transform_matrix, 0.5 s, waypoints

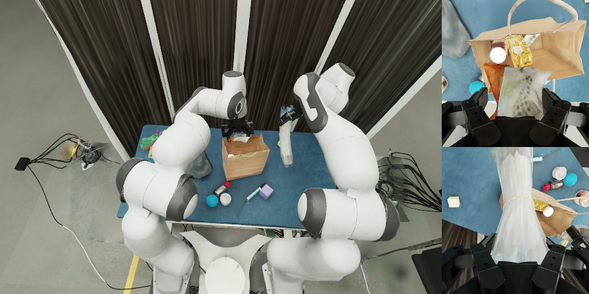R 542 -212 400, 3 39 -92, -59 75 30, 54. L 481 -10 328, -20 -13 -97, 11 -99 11, 71. Camera -133 36 1229, 53 3 -85, 7 -100 1
right matrix: -0.806 -0.592 0.030 0.542 -0.535 0.749 0.390 -0.212 -0.254 0.298 -0.920 0.400; gripper: 0.054
left matrix: 0.974 0.112 -0.197 0.481 0.087 -0.987 -0.132 -0.010 -0.209 0.111 -0.972 0.328; gripper: 0.071

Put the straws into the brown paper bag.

right matrix: -0.806 -0.591 0.030 0.542 -0.535 0.750 0.390 -0.212 -0.253 0.298 -0.920 0.400; gripper: 0.015
left matrix: 0.927 0.305 -0.219 0.497 0.298 -0.952 -0.066 -0.018 -0.229 -0.004 -0.974 0.307; gripper: 0.033
